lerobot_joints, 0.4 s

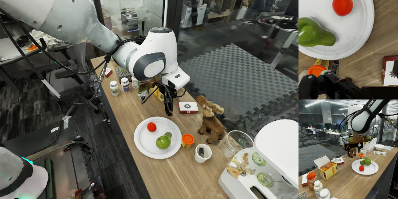R joints 9 18 -8 -117 -8 143 38, 627 -5 123, 13 -11 -99, 54 84 -3, 82. Camera 342 -364 644, 31 62 -72, 89 -45 0
{"j1.pos": 9.3, "j2.pos": 18.5, "j3.pos": -8.4, "j4.pos": -117.4, "j5.pos": -8.0, "j6.pos": 143.0, "j7.pos": 38.5, "grip.pos": 100}

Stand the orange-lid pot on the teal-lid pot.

{"j1.pos": 3.9, "j2.pos": 20.7, "j3.pos": -9.9, "j4.pos": -116.7, "j5.pos": -5.8, "j6.pos": 146.5, "j7.pos": 33.6, "grip.pos": 100}
